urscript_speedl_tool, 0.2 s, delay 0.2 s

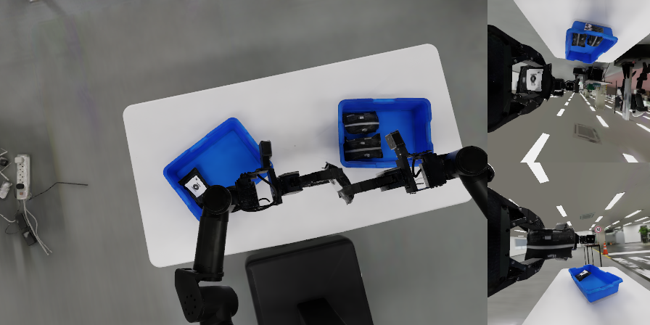R 266 922 -14, -97 5 -26, 7 99 -9, 67. L 253 926 33, 98 11 18, 8 -99 14, 65. Camera 1233, 0 100 7, 100 0 0

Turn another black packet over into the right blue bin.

speedl(in_tool([-0.001, 0.000, 0.003, 0.00, 0.00, 0.00]), a=5) # right
rq_move(137) # right
speedl(in_tool([0.000, 0.006, 0.002, -0.01, -0.01, -0.02]), a=5) # left
rq_move(37) # left
